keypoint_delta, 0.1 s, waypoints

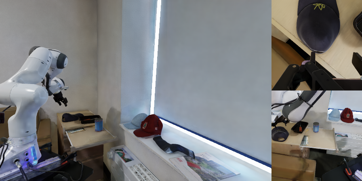R -714 358 1461, 14 87 48, 95 2 -32, 65. Camera 546, 0 13 99, 100 -3 0

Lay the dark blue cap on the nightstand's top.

R501496487506501497497500500
